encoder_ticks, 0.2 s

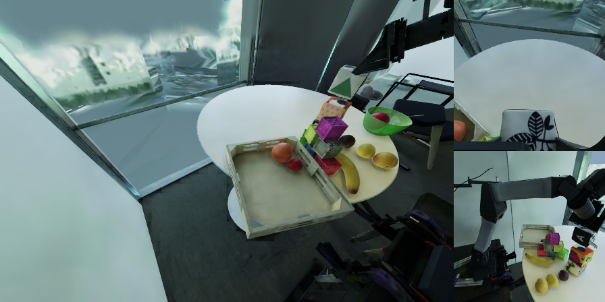R joints -32 117 125 -48 -37 -27, 486 -201 276, 83 20 -52, 23 -97 -1, 65. Camera 307 422 423, 58 -39 -72, -56 -83 0
1685,3381,3465,1501,1623,1739,65

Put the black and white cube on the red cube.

1678,3399,3485,1488,1650,1740,54
